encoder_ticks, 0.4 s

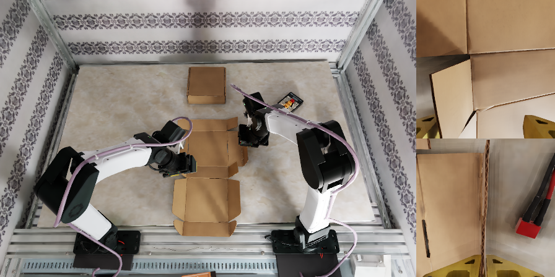R joints 21 106 66 -37 -9 25, 336 -142 37, 16 22 -96, -2 -97 -23, 1. L joints -36 91 50 -31 15 -42, 224 72 49, 7 -37 -92, 1 -93 37, 50. Camera -179 -23 966, 50 1 -87, 0 -100 -2
2286,3251,2798,1631,1951,2329,1,1643,3088,2619,1693,2222,1571,50

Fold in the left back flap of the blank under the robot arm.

2286,3251,2798,1631,1951,2329,0,1579,3175,2744,1561,2084,1538,36
